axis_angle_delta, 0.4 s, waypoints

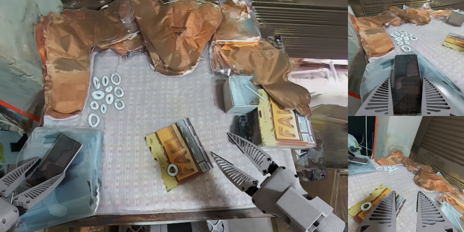R 514 -94 181, 73 55 -40, 67 -67 32, 55. L 485 391 56, 64 -36 -68, -50 -87 -1, 78. Camera 450 57 612, 32 -7 -94, -5 -100 6

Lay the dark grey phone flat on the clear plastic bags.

right position: 2.1 -3.5 -0.7; rotation: 0.46 0.17 -0.87 9.7; gripper: 4.4
left position: 0.2 -0.2 -0.5; rotation: -0.93 -0.37 -0.04 0.7; gripper: 9.4
